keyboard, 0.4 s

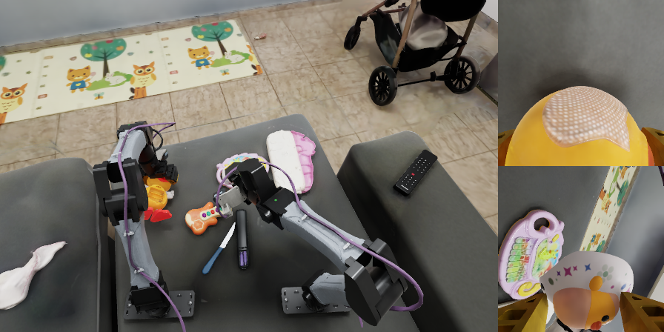R -32 732 431, -44 59 68, -49 -79 37, 48. L -308 883 496, 12 98 -14, 99 -12 3, 82. Camera 935, 1 84 54, 100 -1 0

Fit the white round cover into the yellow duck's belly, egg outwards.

R> x4 L> d5 s48 q4 x41
